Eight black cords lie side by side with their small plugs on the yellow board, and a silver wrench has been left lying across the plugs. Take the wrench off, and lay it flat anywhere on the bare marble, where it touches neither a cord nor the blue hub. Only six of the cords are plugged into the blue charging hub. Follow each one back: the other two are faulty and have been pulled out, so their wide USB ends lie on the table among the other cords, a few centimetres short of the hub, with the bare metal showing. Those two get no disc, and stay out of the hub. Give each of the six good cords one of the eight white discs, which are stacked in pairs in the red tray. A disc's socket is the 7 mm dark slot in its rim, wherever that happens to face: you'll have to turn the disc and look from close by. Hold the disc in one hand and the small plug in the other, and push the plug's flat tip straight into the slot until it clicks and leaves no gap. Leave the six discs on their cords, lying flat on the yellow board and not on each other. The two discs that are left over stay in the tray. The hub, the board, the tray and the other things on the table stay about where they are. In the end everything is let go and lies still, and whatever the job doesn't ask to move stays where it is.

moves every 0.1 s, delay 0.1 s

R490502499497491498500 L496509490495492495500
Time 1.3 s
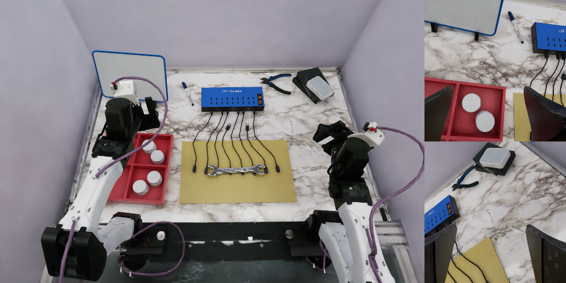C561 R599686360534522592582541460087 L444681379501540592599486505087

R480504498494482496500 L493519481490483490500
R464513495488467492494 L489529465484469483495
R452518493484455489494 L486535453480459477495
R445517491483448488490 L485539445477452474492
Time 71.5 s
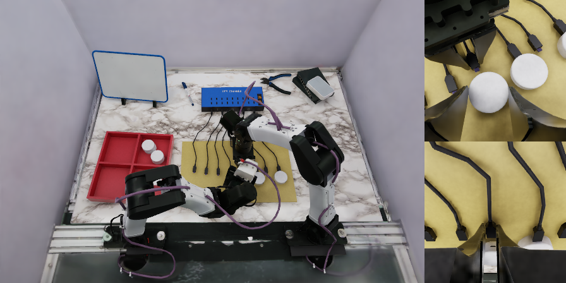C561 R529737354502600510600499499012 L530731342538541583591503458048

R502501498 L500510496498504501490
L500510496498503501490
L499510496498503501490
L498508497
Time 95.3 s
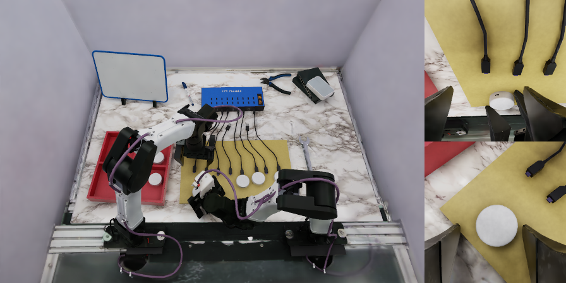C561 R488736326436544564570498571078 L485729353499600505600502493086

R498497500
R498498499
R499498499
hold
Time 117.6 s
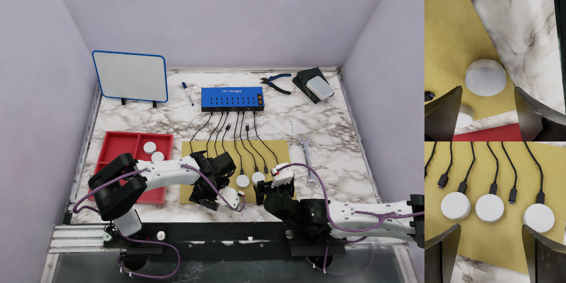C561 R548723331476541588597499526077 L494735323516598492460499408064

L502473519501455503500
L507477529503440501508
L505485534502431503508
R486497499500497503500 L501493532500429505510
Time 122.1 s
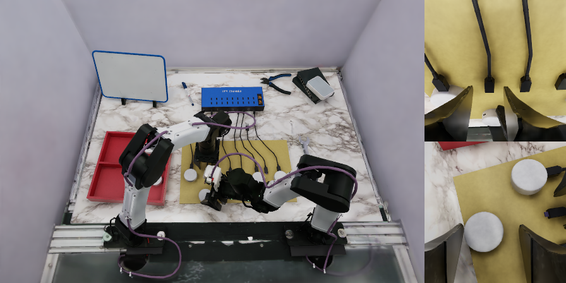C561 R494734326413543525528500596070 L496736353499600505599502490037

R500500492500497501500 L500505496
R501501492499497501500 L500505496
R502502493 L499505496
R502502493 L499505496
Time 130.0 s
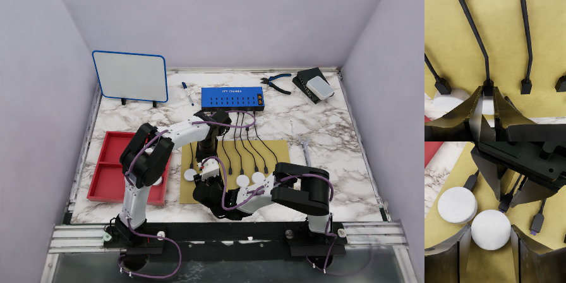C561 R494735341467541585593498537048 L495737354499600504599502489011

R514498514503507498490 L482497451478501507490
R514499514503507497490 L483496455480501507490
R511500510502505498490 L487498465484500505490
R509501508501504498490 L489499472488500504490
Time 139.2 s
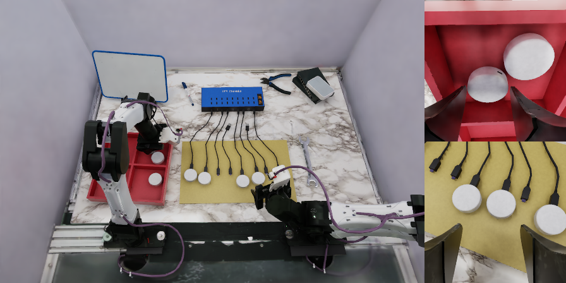C561 R545724329467541585593500536073 L441735373519598497493498400051

L500500501500500500488
L500500500500500500488
L500500500500500500488
L500488499
L500476498
L501457499500496500490
L502438501501491501490
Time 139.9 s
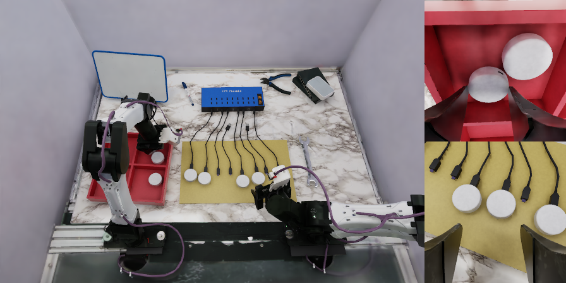C561 R545724329467541585593500536073 L441735372519598495493496400048

L518440497504469500490
L534450487505449500490
L548469472503432499490
L556483466502423498490
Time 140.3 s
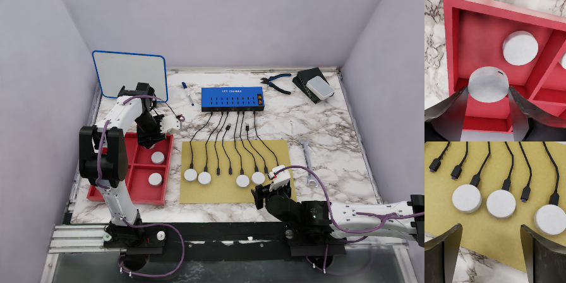C561 R545724329467541585593500536073 L445722371518598502521498402048

L555491467503418498490
L553492470505413499490
L555490472507411499490
L559489473509410499490
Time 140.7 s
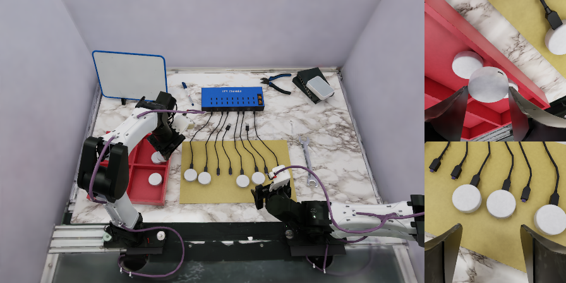C561 R545724329467541585593500536073 L459722359510599508574498433048

L567496469509416499490
L572504465508421499490
L578510460508428498490
L582514458508434498490
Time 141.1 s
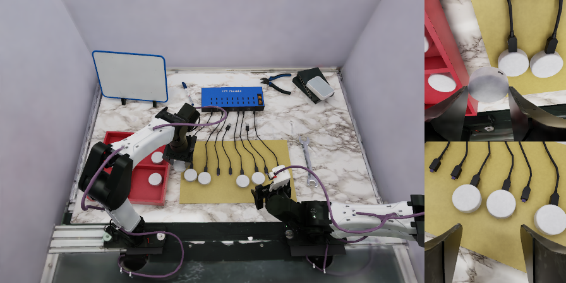C561 R545724329467541585593500536073 L475722349499599513599502487048

L578516459507442498490
L571519461505449500490
L557515471505459500490
L545505484506468499490
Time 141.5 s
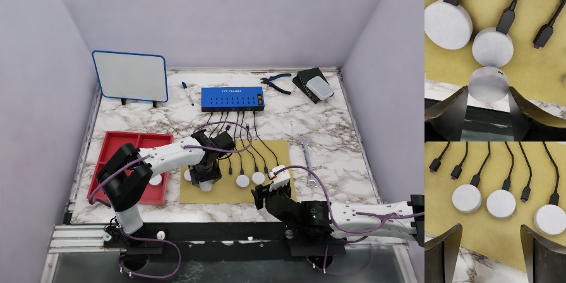C561 R545724329467541585593500536073 L497730333491599513595505531048

L531497496507478498490
L523495500506487498490
L513500502505494499490
L508505503504498500490
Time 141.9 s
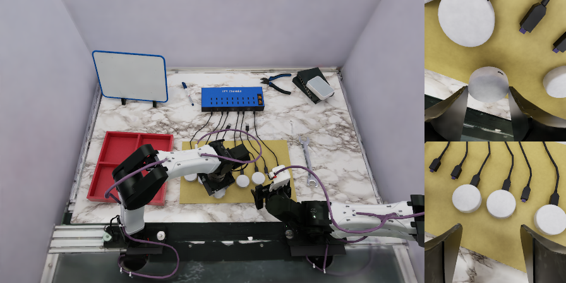C561 R545724329467541585593500536073 L506732329489598513586503550048

L505505504504500500490
L503506504503500500490
L502504503503501500490
L500503503503500501490
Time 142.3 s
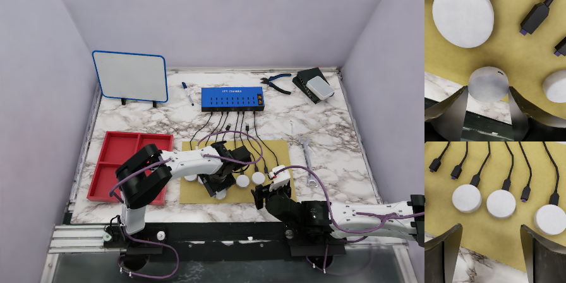C561 R545724329467541585593500536073 L506734329488598513585504552048

L500502502503501501516
L500500502503501501517
L500500502503501501515
L500499502503501501500
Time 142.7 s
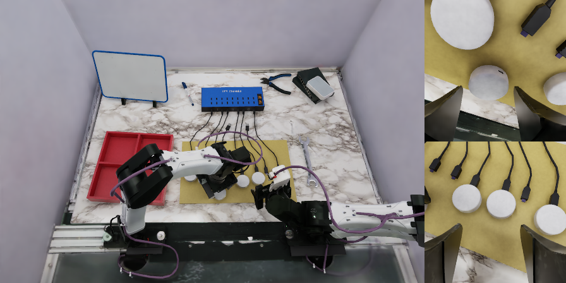C561 R545724329467541585593500536073 L506735329488598513585504552063

L500499502503501501500
L500499502
hold
L499487497500506501500
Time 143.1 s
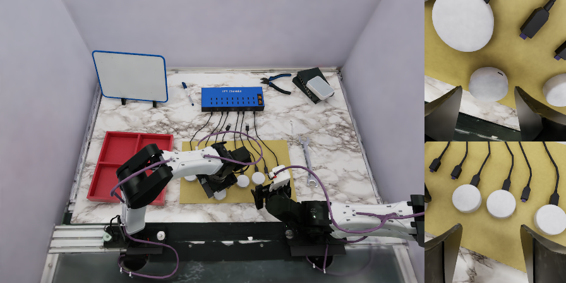C561 R545724329467541585593500536073 L506735330487598515585504552064

L497475494497511502500
R485496500501500504500 L498474516492533499513
R469492500502501509500 L500473540488552496513
R443495496502500508500 L503479558486556493520
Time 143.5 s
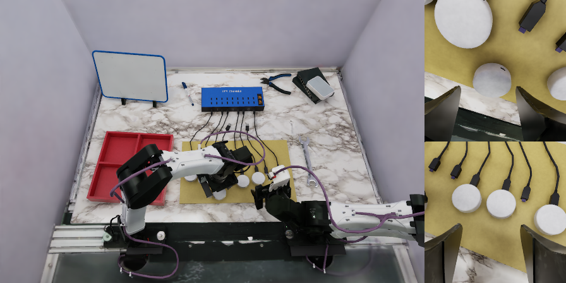C561 R545725329467542585593498537073 L506732331488598514591506540071

R420494493501499510500 L499491563486552494511
R411495492501498510500 L499501543489535497508
R414496492501498510500 L501502525493519498500
R436492495501499511500 L502497509496510498500
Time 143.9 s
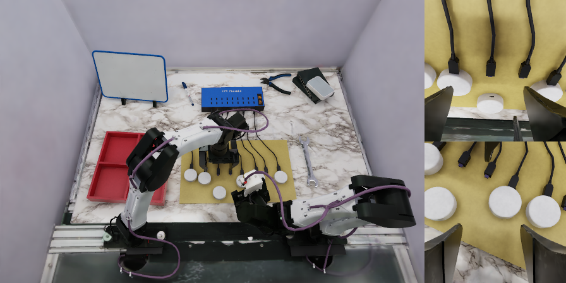C561 R526730326467545583591491541073 L506731351495600508600504505086

R454492496501500509500 L504492503497506497500
R476492498501501507500 L505491501498504496500
R488493499501502506500 L506492501498503496500
R494493499500502505500 L506492501498503496500
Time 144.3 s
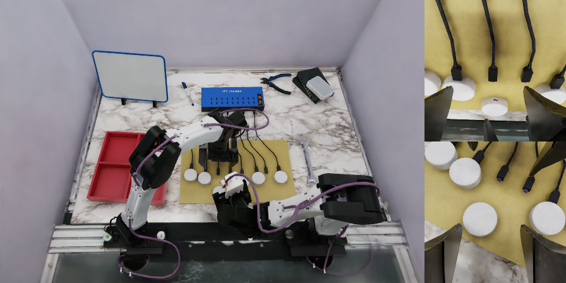C561 R512729325463543583590494543073 L506732352495600507600505501086

R495493499500502505500 L505492501498503497500
R495494499500501505500 L505493501498502497500
R496494499500501504500 L502496501
R497495499500501503500
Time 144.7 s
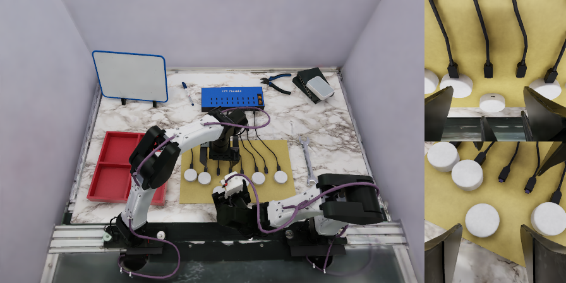C561 R512729325463542583591496542073 L508730352498600506600502498086

R497495499500501503500 L498501500
R497496500
R499497500
hold
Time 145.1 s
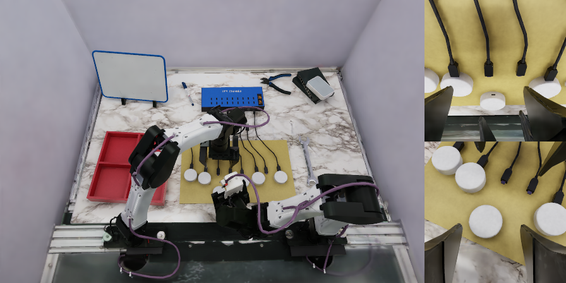C561 R511728325463541583591498541073 L507729352499600505600502498086

hold
hold
hold
hold
hold
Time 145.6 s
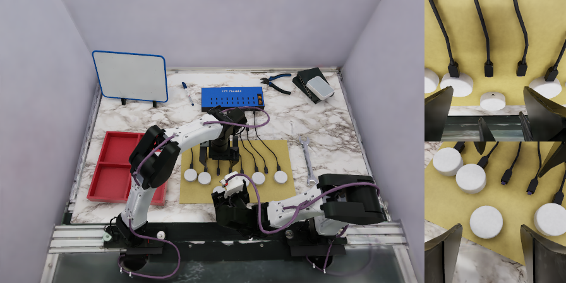C561 R511728325463541583591499541073 L507730352498600505600502498086

hold
hold
hold
R495505505500498500500 L498504498500500501475
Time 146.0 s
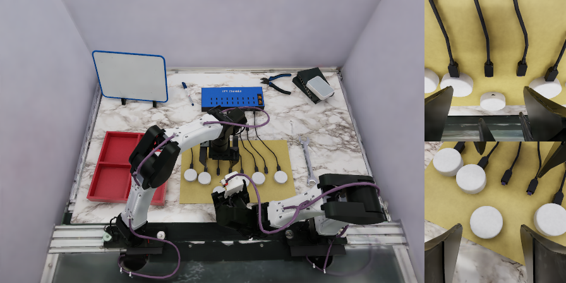C561 R511728325463541583591499541073 L507730352498600505600502498086

R489508509501497501500 L497509496500500501475
R490514511500497501500 L497511496500500501460
R493522510500497498500 L497513495500501501473
R498523506499497498500 L498518496500501501480
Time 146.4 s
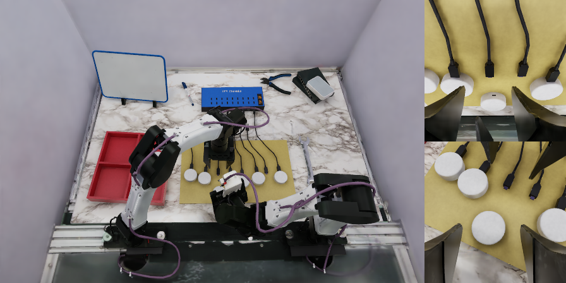C561 R509729327462540584591499541073 L507730352498600504600502498048

R501522503499497497500 L500522497500501501495
R503519502498497497496 L499525497
R505519502498497497500 L498525496
R502516499498497497500 L499517499
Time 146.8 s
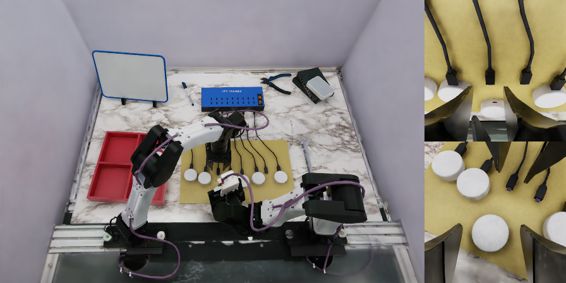C561 R507731328462539584591499542071 L506735351497600503600503498036

R498512496498496498500 L501508502502500499500
R499511495499496498500 L502504503
R500510497499496498500 L502503502
R500510497499496498500 L501503500
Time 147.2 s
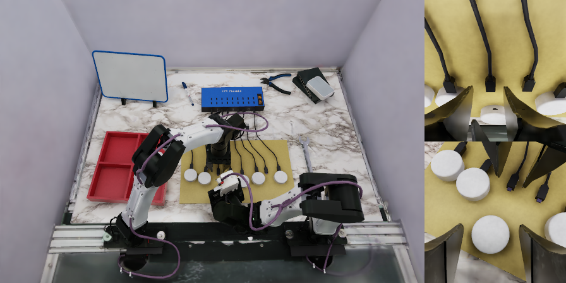C561 R507732328462539584591500542070 L506737351497600503600503498036

R501511497498496497500 L501503500
R502511497498497497500 L501503500
R502512497498497497500 L500503500
R502510497499497497500 L500503499
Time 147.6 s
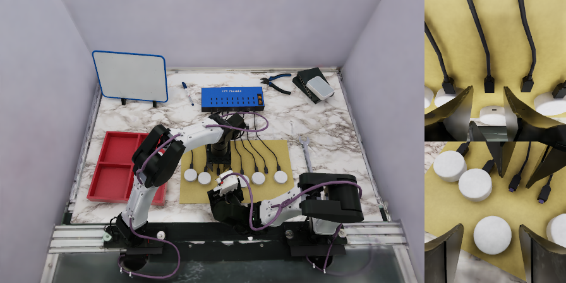C561 R506732328461539583591500542070 L507737352498600504600502498036

R503508498499498498500 L499503498
R504505499 L499501499
R503503500
R502501500
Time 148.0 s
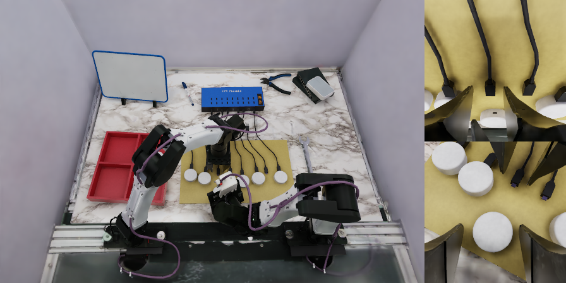C561 R507735327460541582589499545070 L506738352498600505600503498036

hold
hold
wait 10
R501500501500500500467 L500499500500500500464
R501500501500500500467 L500499500500500500464
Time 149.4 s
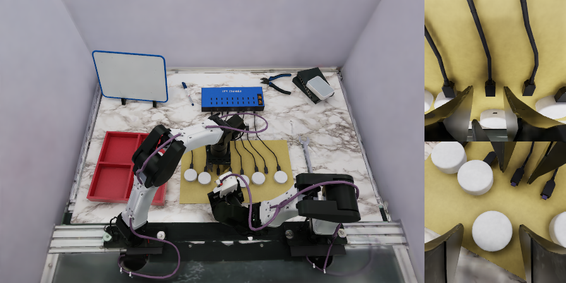C561 R507735327460541582589499545066 L506738352498600505600503498030

R501500501500500500476 L500499500500500500477
R500499500500500500489 L500499500500500500489
R500499500500500500489 L500499500500500500489
R500499500500500500489 L500499500500500500489
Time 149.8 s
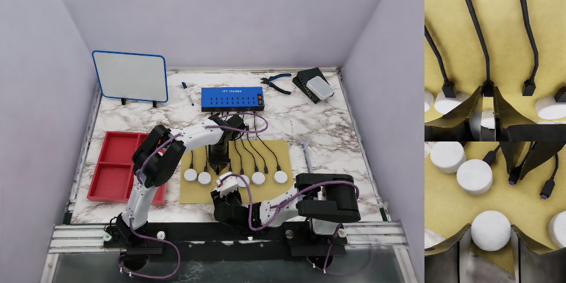C561 R507735327460541582589498545048 L506738352498600505600503498011

R498493501500498500490 L501495502501499499490
R495486502500496501490 L503491504502499499490
R496482512500493502490 L504485507504498498490
R497480522501491502490 L506479510505498498490
R499491531500493501490 L506485515506497498490
R496501532500494500490 L506493517505497499490
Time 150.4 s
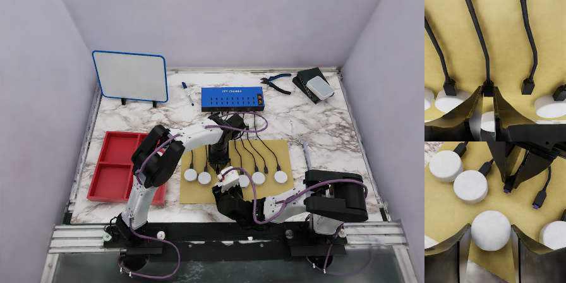C561 R509732332458541581589498546048 L507737352498600506600502499011

R489502523500494502490 L503501514503497500490
R485502515501495502490 L503505511502498500490
R485501507501496503490 L501507506
R486501504501496504490 L499510502500499502490
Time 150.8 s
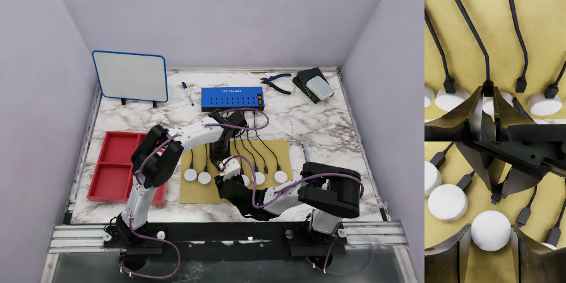C561 R511734340459543581588496547048 L508735354498600509600502501011

R487499502501497504490 L499510502
R489500501500497503490 L499510502
R491500500500497502490 L499510502
R492500500500497502490 L499510502
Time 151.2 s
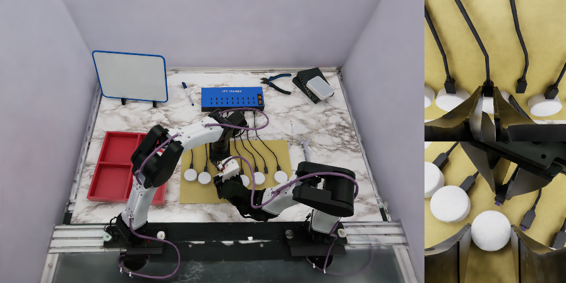C561 R509735340458542581588497547048 L507735355498600509600502501011

R492500500500497502490 L500509502
R492500500500497501490 L500508501
R493500500 L500505502
R493500500 L501501502
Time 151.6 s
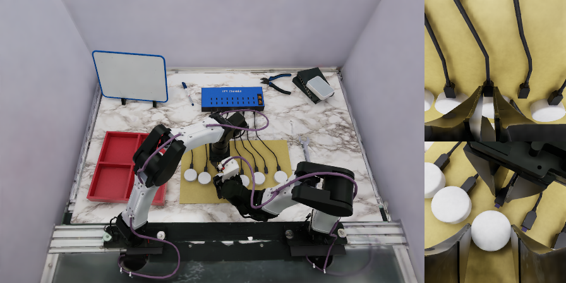C561 R509735340457541580588498548048 L507737354496600508600504501011

R494500500 L501499502
R495500500
R496500500
R497500499
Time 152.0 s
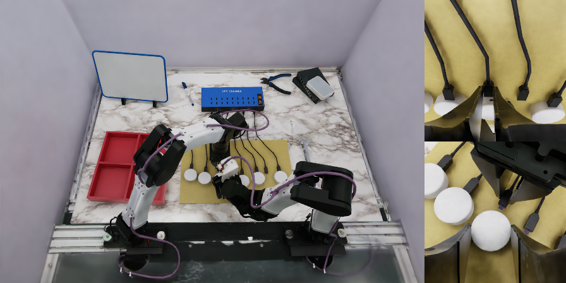C561 R508735340456541580587498549048 L507737355496600509600504501011

R497500499
R498500499
R498500499
hold
